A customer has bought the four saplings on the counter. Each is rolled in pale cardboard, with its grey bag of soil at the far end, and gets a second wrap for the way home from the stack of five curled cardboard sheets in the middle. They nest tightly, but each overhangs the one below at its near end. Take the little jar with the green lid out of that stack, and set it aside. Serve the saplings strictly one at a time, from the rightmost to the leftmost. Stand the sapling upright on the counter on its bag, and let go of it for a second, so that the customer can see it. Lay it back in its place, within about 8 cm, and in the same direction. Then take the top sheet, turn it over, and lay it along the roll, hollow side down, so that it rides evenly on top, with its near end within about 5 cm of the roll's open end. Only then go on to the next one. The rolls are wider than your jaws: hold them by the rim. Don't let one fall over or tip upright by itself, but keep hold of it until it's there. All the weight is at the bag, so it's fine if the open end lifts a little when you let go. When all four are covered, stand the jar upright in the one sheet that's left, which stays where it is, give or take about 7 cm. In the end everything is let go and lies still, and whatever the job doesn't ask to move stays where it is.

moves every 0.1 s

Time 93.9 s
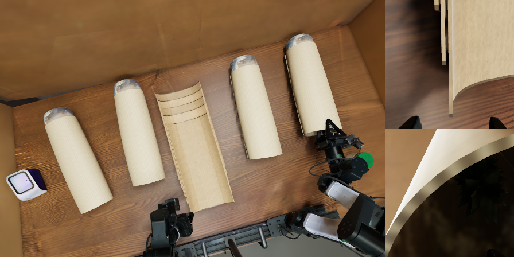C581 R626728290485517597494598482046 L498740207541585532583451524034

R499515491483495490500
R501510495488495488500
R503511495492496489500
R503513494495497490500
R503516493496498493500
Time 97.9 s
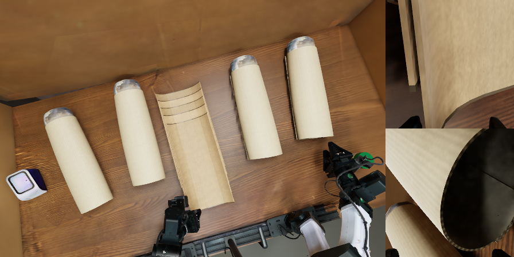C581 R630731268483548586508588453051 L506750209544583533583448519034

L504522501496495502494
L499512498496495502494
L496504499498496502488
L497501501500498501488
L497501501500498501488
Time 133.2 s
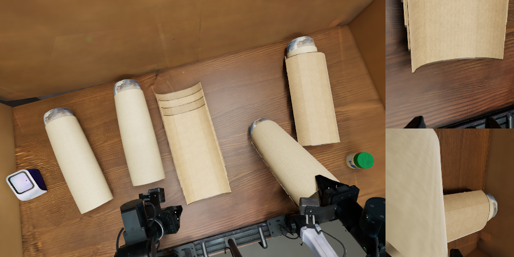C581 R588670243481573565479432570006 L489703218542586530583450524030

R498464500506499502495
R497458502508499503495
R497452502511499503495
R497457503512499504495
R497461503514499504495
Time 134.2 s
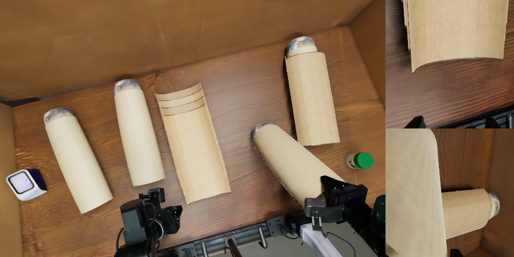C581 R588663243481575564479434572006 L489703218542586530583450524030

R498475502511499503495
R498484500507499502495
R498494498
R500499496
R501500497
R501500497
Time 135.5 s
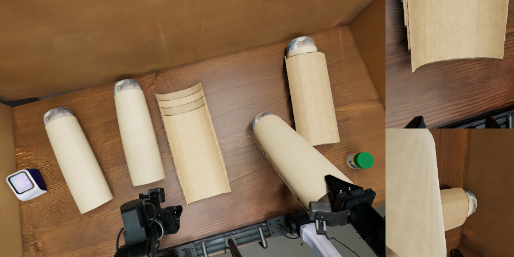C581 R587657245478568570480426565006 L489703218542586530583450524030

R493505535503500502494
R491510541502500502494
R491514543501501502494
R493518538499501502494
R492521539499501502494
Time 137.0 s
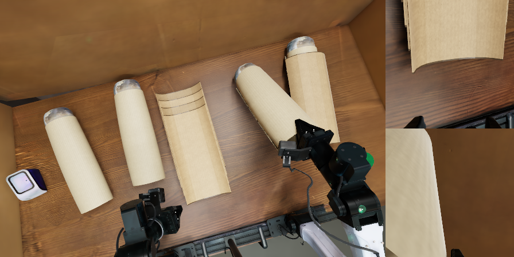C581 R577675284474550583486413548007 L489703218542586530583450524030

R499526519507503502494
R500523514506504502494
R501521509504503502494
R501520506504503502494
R502519504505503502494
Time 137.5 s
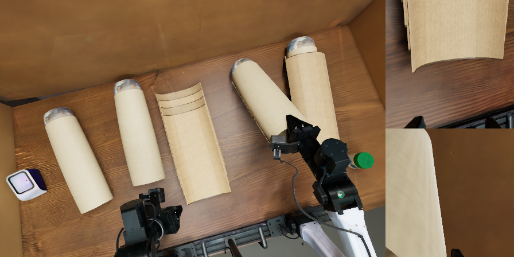C581 R576686289474545585488411543007 L489703218542586530583450524030

R502518502506503502494
R503521496507504502494 L505514496
R504524490507504502494 L510528493
R505523489506504502494 L511532491
R506526486507504502494 L512534489
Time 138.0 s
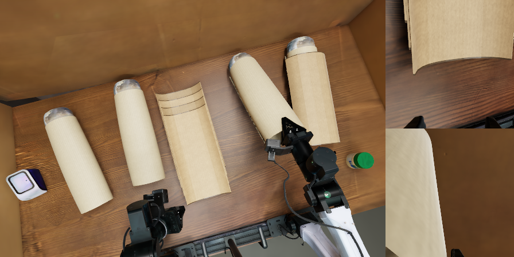C581 R575694288473535590490406533007 L491712217543585531583450524030

R506530484508505502494 L511536490
R506530483508505502494 L511535489
R506531483507505502494 L508536491
R507533484508506503494 L507539492
R507531485507506502494 L506536492
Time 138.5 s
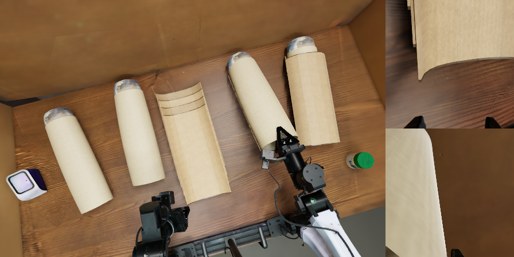C581 R575705282473521594494402520007 L495727214543585531583450524030

R508531486506506502494 L504537493
R508532487507506502494 L502539496
R508531489506505502494 L502537496
R508521494502505501540 L502524495
R508513497500505500540 L501511497
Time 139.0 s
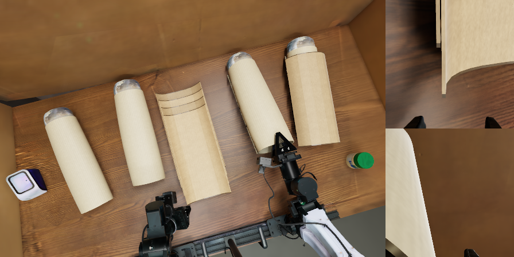C581 R575707278474501596500400501033 L495740213542585531583450525030

R508525497493505498525 L501504499
R508542498486504496500 L501503500
R508543498486504496500 L501503500
R507543498486504496500 L501503499
R508554492480504494500 L500503499
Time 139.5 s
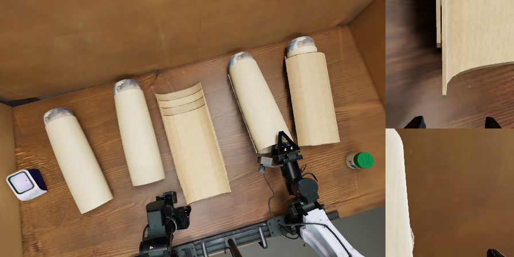C581 R575709278476504597499400504046 L496741212542585531583450525030

R508563486475503493500 L500502499
R506544486483502496500
R505536486486502497500
R505545484481502496500
R505540486484501497500
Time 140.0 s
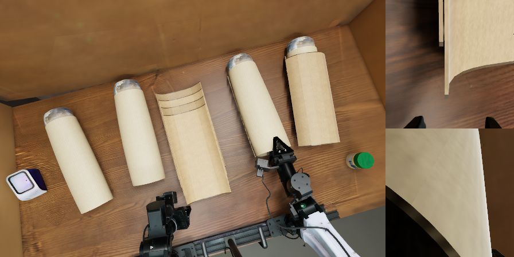C581 R577725274480530593493405529046 L496741212542586530583450525030

R504532487487501498500
R504532487487501498500
R504535485486500497500
R504533486486500497500
R503534486486500497500
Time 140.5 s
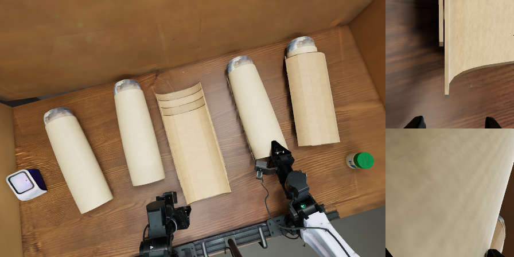C581 R578734271482544588491410543046 L496741212542586530583450525030

R502533486486499497500
R501526489490499498500
R500519491493499499500
R500506493498499500506
R500498493501499500506
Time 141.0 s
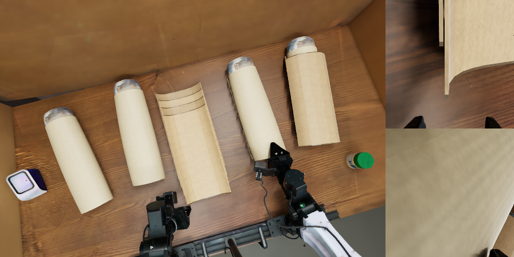C581 R579737270483549586490413548050 L496741212542586530583450525030

R502497482499499500500
R505501471496499499500
R507498469497500499500
R507497473
R506500478
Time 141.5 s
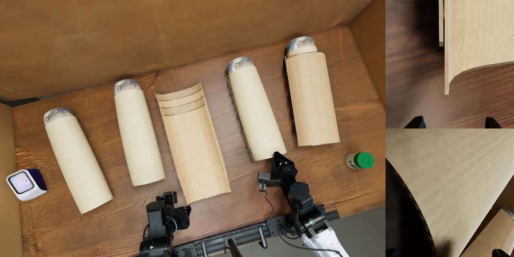C581 R580732259481549585489413548051 L496741212542586530583450525030

R505500483
R505500487
R504498490
R503495492500501500500
R502493493
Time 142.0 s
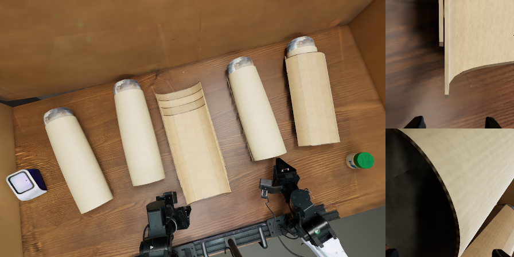C581 R582732254482550584489414549051 L496741212542586530583450525030

R502491493502500501500
R502492493
R501493495
R500495497
R500496499
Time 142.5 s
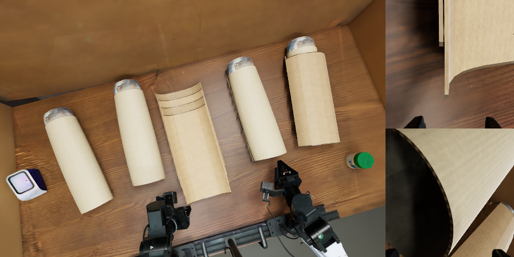C581 R582730252481549585490413547051 L496741212542586530583450525030

R501498499
R501498499
R501498499
R501498499
hold
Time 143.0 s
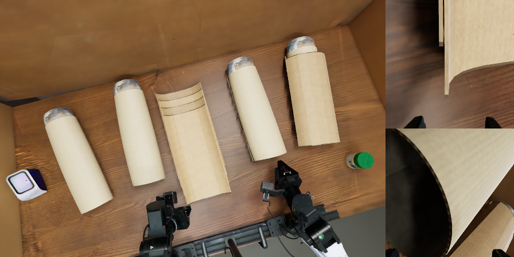C581 R582730252481549585490413548051 L496741212542586530583450525030

hold
hold
hold
hold
L505510504
L509520508
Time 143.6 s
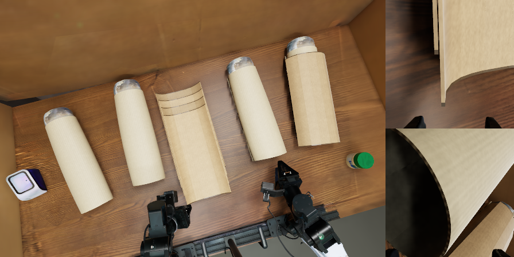C581 R582730252482549585490413548051 L497742214542584533584450522030

L511528506
L511532504495497500500
L510533504495497501500
L510531506496497501500
L505522501495496501494
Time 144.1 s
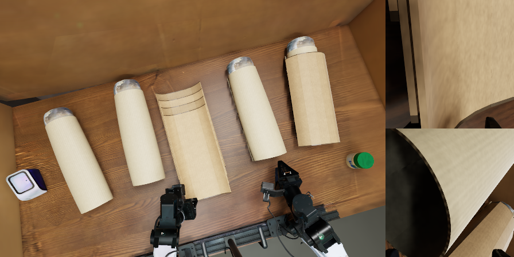C581 R582730252482549585490413548051 L502754218543584533584449521029

L500513497495496501494
L498505498497497501488
L498503500498498501488
L498503500498499501489
L498503500498499501492
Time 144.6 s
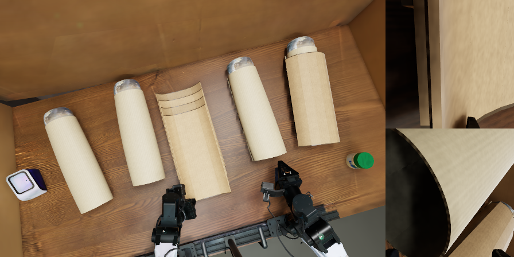C581 R582730252482549585490413548051 L502756218542585531583450524008

L499501501499499501494
L499500501500499501495
hold
hold
hold
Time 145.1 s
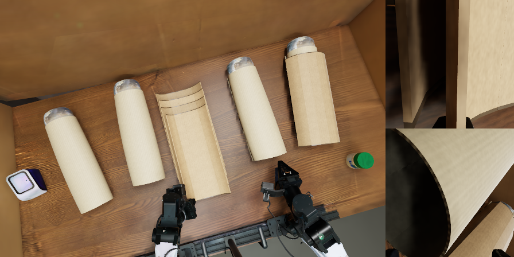C581 R582730252482549585490413548051 L503756218542585531583450524004

L499485501500499500504
L499470501
L499466504
R499478500501500500506 L502457511504498499500
R498456500501500500506 L504449515504497498500
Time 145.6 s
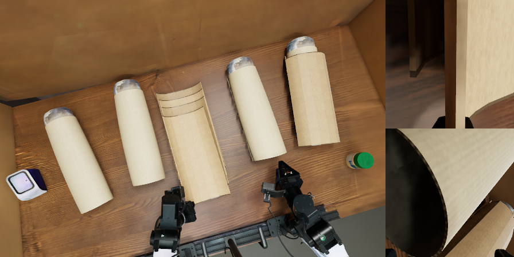C581 R582726251481549585489413548055 L502747216540588527584453528004

R487446503505498502508 L508437525507494495500
R478454504506496502505 L510433532509491494500
R473476502506495501508 L512439532508489493500
R472486502508496502506 L512446529506489493500
R472492501509497503500 L511451526505488493500
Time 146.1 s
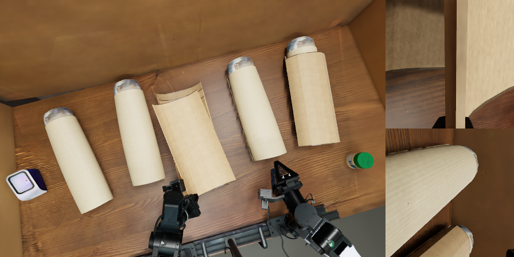C581 R570708251467537587489407536067 L505725227541583538577447534004

R484499502506500501500 L507465519503491494500
R484507499504500499506 L507465518503491494500
R478511495505498499506 L508462520503491494500
R471512492507495500500 L510454524504490494500
R483516495504499498500 L507463519504492495500
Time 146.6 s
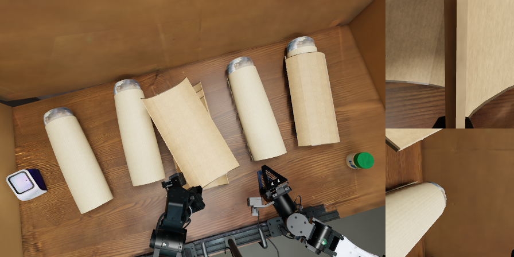C581 R558703248456524586493403524072 L508713234540579545569441542004

R484516495504499497506 L507464518504491495500
R478513494506497498506 L508462520504491495500
R471513491508494498500 L509454524505490494500
R482518494506496495500 L506463518504492495500
R480519496506496495506 L503477510503495497500
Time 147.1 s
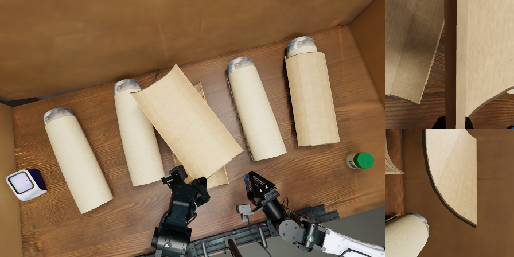C581 R546700245446512583499401513079 L510701242539576552561436547004

R473515496507495497506 L501488503501498498500
R469517495507493496500 L501490502
R469522499506494493500 L502488502
R471520503506494494500 L502487502504501499500
R478520502504494493500 L502490501503501499500
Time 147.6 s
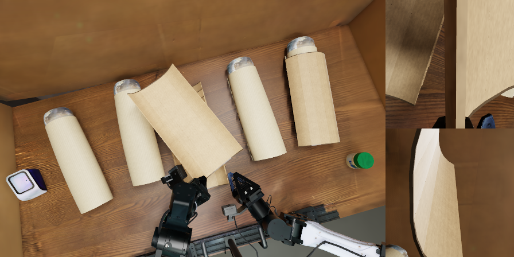C581 R533700245440502580502400504083 L510700242539576553559436549004

R483519506502495493500 L502494500
R488511511501498496500 L501494500
R488510513500498497500 L501496499
R490504508 L501498499
R491500507
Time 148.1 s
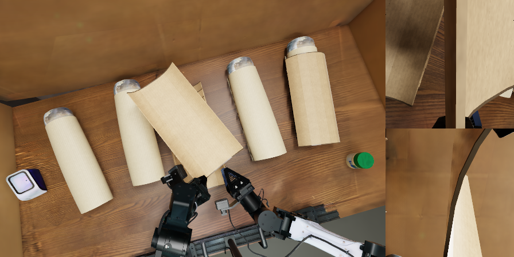C581 R528704248438504578498400503083 L510699243539575553559435548004

R492501507
R493501509
R493502508
R493502508
R493502508
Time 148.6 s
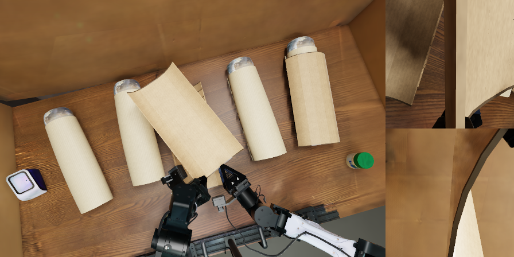C581 R525704251437504578498400503083 L510698243539575554559435548004

R495502507
R496502504
R498501503
R499501502
R499502502
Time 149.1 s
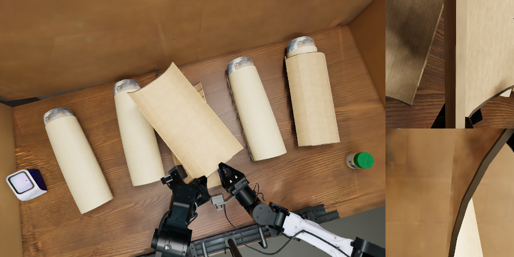C581 R524704252437504578498400503083 L510698243539575554559435548004

R500502502
R500502502
R500502502
hold
hold
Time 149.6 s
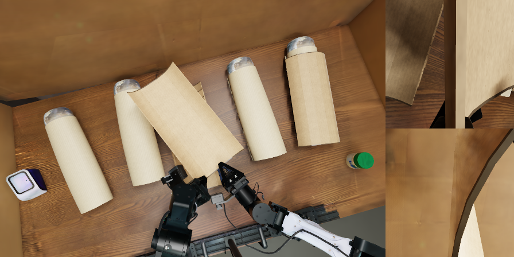C581 R524704253437504578498400503083 L510698243539575554559435548004

hold
hold
R496499499500500499494
R491498498500500499494
R492498498500500499488
R495500498500500499488
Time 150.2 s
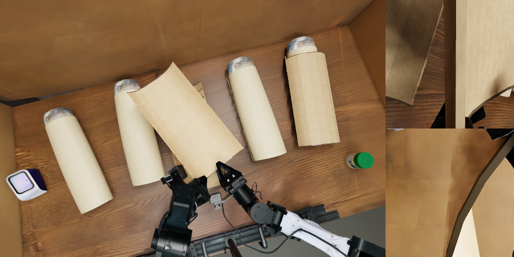C581 R522703253437503577498400502073 L510698243539575554559435548004

R498502498500501499488
R499502498500501499488
R499500498500501499488
R500499498500501500488
R500499499500501500488
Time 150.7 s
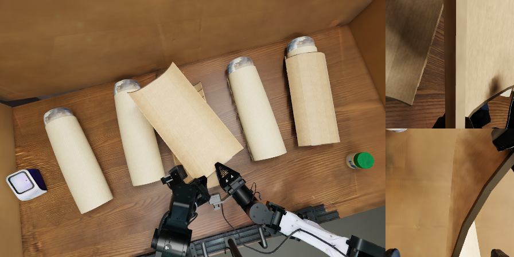C581 R522704253437504577497400502050 L510698243539575554559435548004

R501500500500501500488
R501500500500501500488
R501500500500500500488
R500500500500500500488
R500500500500500500488
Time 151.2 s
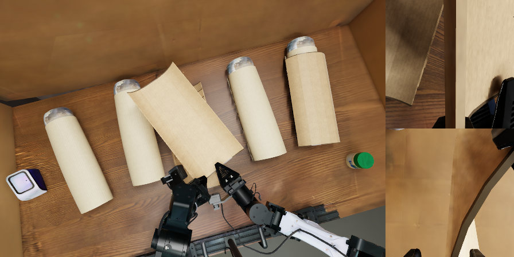C581 R522704253437504578497400502024 L510698243539575554559435548004

R500500500500500500488
R500500500500500500488
R500500500500500500490
R500500500500500500493
R500500500500500500495
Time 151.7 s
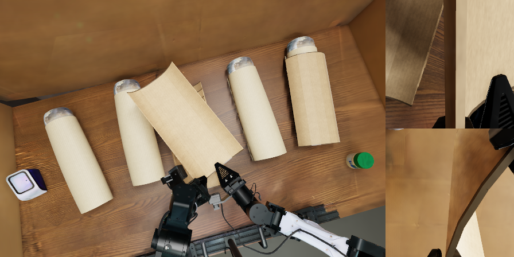C581 R522703253437503578497400502003 L510698243539575554559435548004

hold
R501502499
R501502499
R501502499
R501502499500500499504 L500500500500500500526
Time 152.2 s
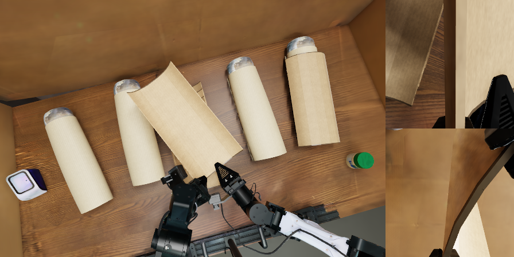C581 R522703253437504578497400502002 L510698243539575554559435548010

R500502499 L500500500500500500526
L500500500500500500514
hold
hold
hold
L494490492
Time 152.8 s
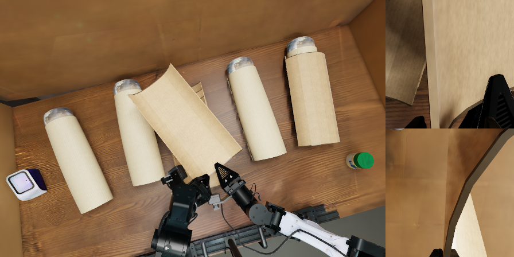C581 R522703252437504578496400502002 L510698242539575554560435548029

L488478484
L484466479
R516498502498502504500 L484468490508502502500
R531496504496505508500 L486481498511505506500
R542494505495507512500 L487496501509508509500
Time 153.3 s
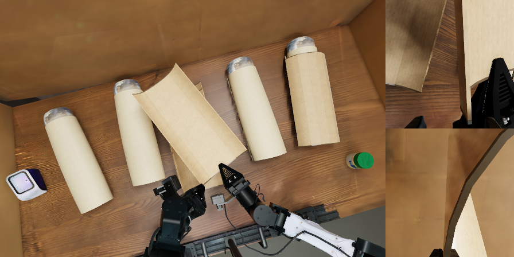C581 R525703252438504579498400503002 L506691236538574555562435544029

R532495506495506511500 L490501503506506508500
R533497506494507511500 L489505502506506509500
R537499507493507511500 L488508502507506510500
R545496508493509514500 L485509501508507512500
R533496506494506512500 L487507501506505510500
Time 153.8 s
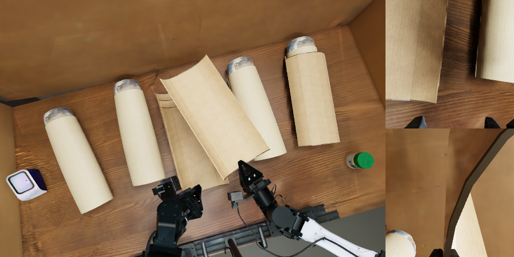C581 R542700255447499585514401508002 L503691235537572559573439530029

R532497505494506512500 L486508502506505511506
R535500505493506512500 L485509503507505512506
R541498505493507515500 L483510502507506513500
R528496503495504513500 L485508502505504511500
R527497503495503513500 L485508502506504511500
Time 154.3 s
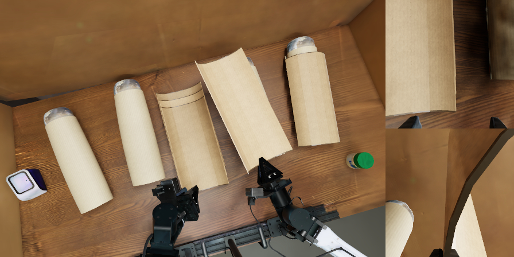C581 R556697257458497591528404510002 L501693235535571561581445518035

R530499503494503513500 L484509502507504512500
R537499504493504514500 L483510501507505514500
R524496502496501513500 L485508501505503512500
R523495501496500514500 L485509502505503512500
R526497502494500513500 L483510502505504513500
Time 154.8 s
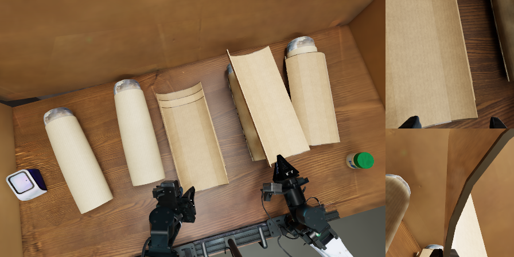C581 R573697259469499595541410512002 L497695235531569565589454506035

R534493502494502516500 L482511501506505515500
R519489500497499514500 L485509501505503512500
R502484497494495533500 L483510500506505515506
R492484495490493552500 L480511500507506518506
R494485496485495568500 L477514500508508521500
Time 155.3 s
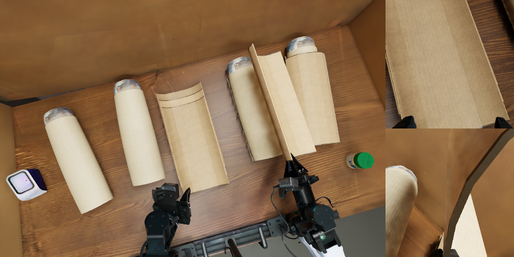C581 R580699260473501596568430520002 L493697234526567570595469494040

R497485497482497576500 L477514499509509523500
R498486497480497579500 L477515498508509525500
R498487498480497581500 L477515498508509526500
R498487497480497582500 L477515498507509526505
R498487497480497583500 L476516498506509526505
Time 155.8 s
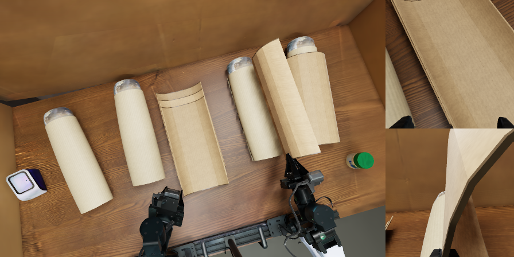C581 R580698260473501596595518527002 L487701233517563575598499479044

R498487498479498583500 L477516497506509526505
R498488498479498583500 L477516497506509526500
R498488498479498582500 L478516496505508527500
R499488498479498582500 L478516496504508527500
R501503497480501561500 L478516496503507527500
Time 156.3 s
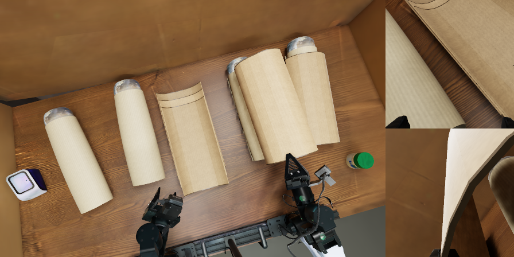C581 R580699260472501596537592510002 L480706231508559580589531468048

R501519496480502540500 L478515496503507526500
R501516496486501522500 L482513497501504520500
R502522497488502513500 L483513496501504520505
R502531496486502509500 L482514496501504521505
R502529497488502506500 L484513496500503517500
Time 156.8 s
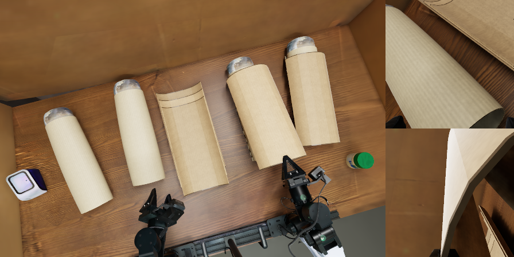C581 R580707259472513595514599491002 L476709230501556583576553463052

R502533496487502505500 L483513496500503518500
R502537496486502505500 L482513496500504520500
R502533497488501504500 L484512496500502517500
R501523498491501503500 L484513495499503519500
R500522497492500501500 L482513494499503521500
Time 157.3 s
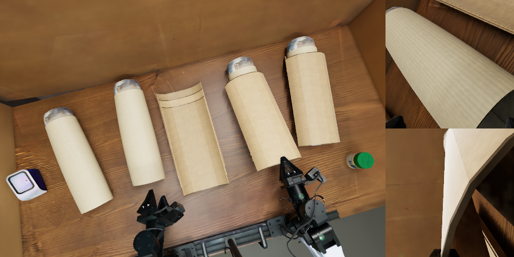C581 R580714258473521594507598480002 L472713228495553585558571459052

R500521498493500499500 L480516493499504525506
R500521498493499499500 L479517493498504526506
R501521498493500499500 L480519493498504527505
R500521498493499499500 L480519493497504526500
R500519498494499499500 L481526493497503524500
